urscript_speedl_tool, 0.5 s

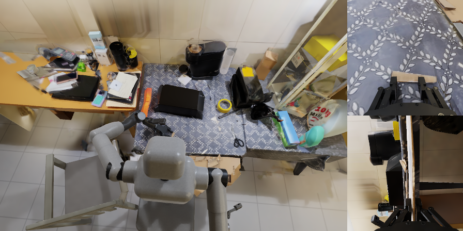R 328 1338 194, 6 3 100, -1 100 -3, 6. L -3 1312 537, 82 50 -26, -29 -3 -96, 33. Camera 1336, 1 88 47, 100 -1 0

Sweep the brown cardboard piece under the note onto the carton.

speedl(in_tool([0.000, 0.000, 0.000, 0.00, 0.00, 0.00]), a=5) # right
rq_move(255) # right
speedl(in_tool([0.065, 0.008, 0.116, -0.19, -0.01, 0.09]), a=5) # left
rq_move(134) # left
